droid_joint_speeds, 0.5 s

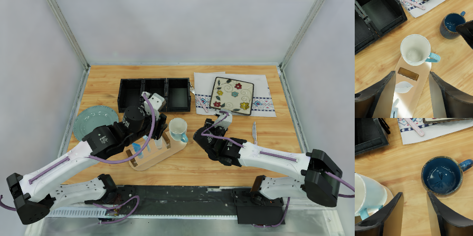R joints 60 71 41 -18 53 55, 248 -106 145, 89 -3 -45, -14 -96 -22, 29. L joints -52 54 56 -29 -14 -8, 216 85 266, 71 -54 -46, -60 -80 2, 44. Camera -167 10 952, 50 2 -86, 1 -100 -1

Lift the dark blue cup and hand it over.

[-0.18, 0.57, 0.51, -0.59, 0.03, 0.85, 0.65, 0.07, -0.10, -0.05, 0.03, 0.13, 0.10, 0.46]
